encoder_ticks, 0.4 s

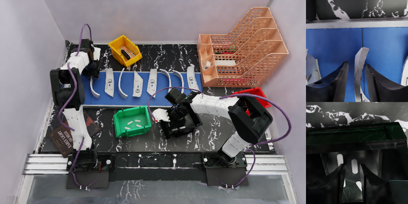R joints 46 91 48 -33 -19 -56, 178 -85 26, -8 37 -92, 97 24 1, 21. L joints 3 121 94 -42 -6 10, 455 347 52, 36 12 -93, -8 -98 -16, 27. Camera -203 36 946, 49 -2 -87, -2 -100 1
2569,3088,2592,1668,1831,1416,21,2079,3429,3122,1572,1979,2164,27

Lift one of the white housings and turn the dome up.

2567,3087,2592,1669,1836,1422,21,2079,3429,3122,1572,1979,2165,27
